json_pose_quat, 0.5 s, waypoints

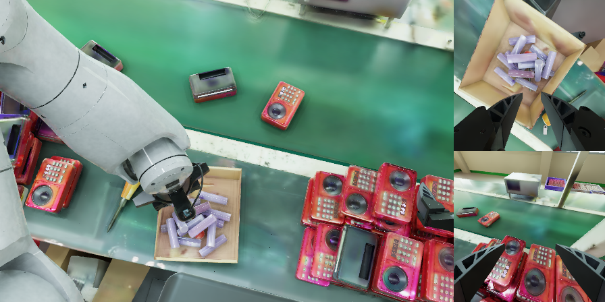R 360 -316 207, 78 20 -59, 27 -96 2, 89. L 253 176 101, 0 0 -100, -68 73 0, 43. Camera 82 26 885, 35 9 -93, 24 -97 0
{"right": {"position": [0.360, -0.316, 0.207], "rotation": [0.053, -0.884, -0.124, -0.448], "gripper": 0.089}, "left": {"position": [0.253, 0.176, 0.101], "rotation": [0.002, -0.365, 0.931, 0.000], "gripper": 0.043}}

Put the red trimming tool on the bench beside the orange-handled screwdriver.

{"left": {"position": [0.250, 0.175, 0.090], "rotation": [0.000, -0.364, 0.931, 0.000], "gripper": 0.022}}
